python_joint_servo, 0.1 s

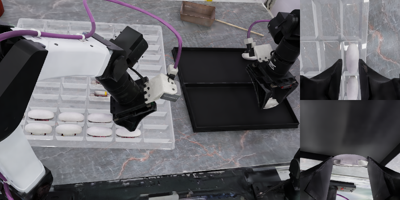R joints -2 100 65 -57 -1 -17, 259 -319 50, -3 3 -100, 26 -96 -3, 58. L joints -41 83 48 -34 26 46, 182 75 67, -5 -55 -83, -100 5 2, 28. Camera -266 190 713, 61 -20 -77, -12 -98 16
right.servo_j([-0.034, 1.738, 1.131, -0.992, -0.019, -0.298])
right.gripper.move(0.058)
left.servo_j([-0.720, 1.445, 0.842, -0.590, 0.458, 0.807])
left.gripper.move(0.028)

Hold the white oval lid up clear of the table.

right.servo_j([-0.020, 1.632, 1.130, -0.995, -0.153, -0.377])
right.gripper.move(0.047)
left.servo_j([-0.605, 1.435, 0.897, -0.632, 0.613, 0.723])
left.gripper.move(0.033)
